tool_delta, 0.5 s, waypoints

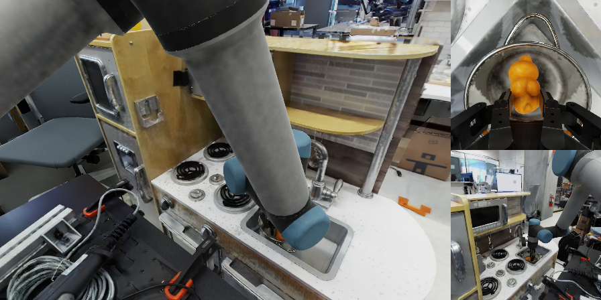R 134 554 437, 0 100 0, 100 0 10, 34. Camera 524, -2 54 84, 100 4 0

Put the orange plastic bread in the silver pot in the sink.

R500500490500500500512
